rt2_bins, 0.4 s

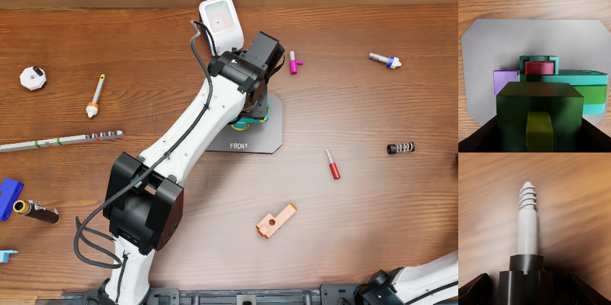R 328 -561 15, 54 -25 -80, -42 -91 0, 57. L 406 10 122, 25 -1 -97, -6 -100 0, 46. Camera 49 44 896, 31 -1 -95, -2 -100 0

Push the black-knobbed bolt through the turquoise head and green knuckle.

0 128 128 128 128 127 128 211 128 128 128 128 128 128 255
